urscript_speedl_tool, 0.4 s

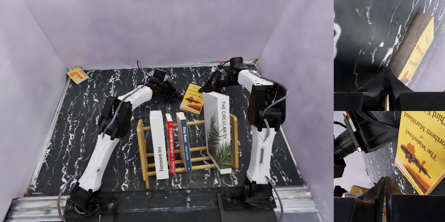R 158 737 618, -81 52 27, 49 85 -17, 0. L 63 819 644, 66 63 41, 55 -77 31, 0. Camera 830, -1 83 56, 100 2 0

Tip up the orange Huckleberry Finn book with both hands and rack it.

speedl(in_tool([0.001, -0.002, 0.004, 0.00, -0.01, 0.00]), a=5) # right
rq_move(255) # right
speedl(in_tool([-0.002, 0.001, 0.001, 0.02, 0.00, 0.00]), a=5) # left
rq_move(255) # left
